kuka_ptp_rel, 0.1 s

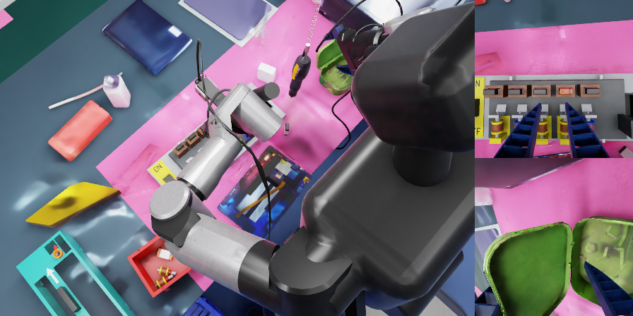R joints -3 -80 44 -110 -8 31 82, 343 -410 72, 57 -8 -82, -81 12 -57, 89. L joints -63 26 -70 -95 33 83 11, 421 4 123, 45 -2 -89, -4 -100 0, 33. Camera 62 298 1150, 23 -24 -94, -73 -69 0

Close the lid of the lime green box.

R: PTP_REL {A1 -4.93, A2 -4.20, A3 3.57, A4 -1.70, A5 -11.89, A6 0.23, A7 -6.18}
R: GRIP(96.2)
L: PTP_REL {A1 -0.28, A2 -0.70, A3 -0.06, A4 0.80, A5 -0.03, A6 -0.23, A7 0.07}
L: GRIP(31.4)
